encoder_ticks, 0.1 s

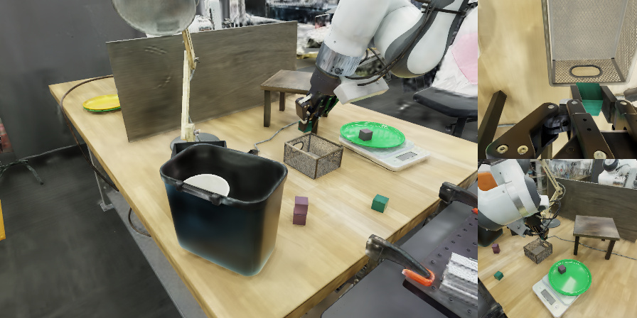R joints -24 20 10 -140 -75 182 62, 515 -25 105, 35 -1 -94, 6 100 1, 25. Camera 24 560 428, 70 -52 -50, -60 -80 -2
1773,2276,2158,450,1192,4115,2757,25

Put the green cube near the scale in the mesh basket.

1837,2270,2087,443,1047,4143,2883,0
